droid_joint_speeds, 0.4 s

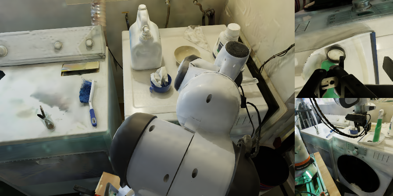R joints 1 -15 -12 -142 4 140 -25, 489 -79 237, 21 5 -98, -18 98 1, 67. Camera -123 -5 979, 57 19 -80, 31 -95 -1

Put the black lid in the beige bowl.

[-0.03, 0.13, -0.04, 0.12, 0.07, 0.00, -0.12, 0.24]
